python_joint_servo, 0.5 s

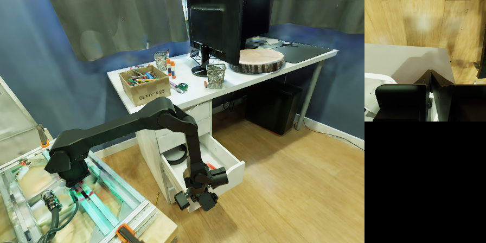R joints -38 169 83 -2 -20 71, 323 -175 -280, 23 25 -94, -93 34 -14, 0. Camera -40 -489 436, 59 58 -57, 66 -75 -8
arm.servo_j([-0.658, 2.949, 1.445, -0.039, -0.345, 1.242])
arm.gripper.move(0.000)

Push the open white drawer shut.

arm.servo_j([-0.399, 2.937, 1.315, 0.205, -0.378, 1.515])
